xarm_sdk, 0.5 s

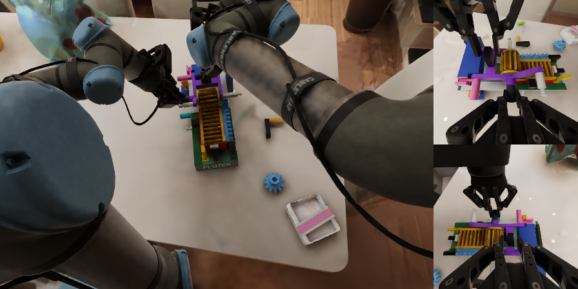R 617 178 165, -12 41 -90, 97 26 -1, 34. L 548 249 113, 12 -49 -87, -97 -26 1, 22. Camera 84 12 758, 45 15 -88, 16 -98 -8
right.set_servo_cartesian([616.7, 178.3, 164.7, -179.1, -25.6, 104.6])
right.set_gripper_position(333)
left.set_servo_cartesian([547.5, 249.4, 113.4, 179.2, -30.0, -74.8])
left.set_gripper_position(216)

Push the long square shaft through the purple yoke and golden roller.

right.set_servo_cartesian([619.2, 169.3, 185.5, -179.1, -25.6, 104.6])
right.set_gripper_position(446)
left.set_servo_cartesian([547.6, 249.5, 113.6, 179.3, -30.0, -74.8])
left.set_gripper_position(2)
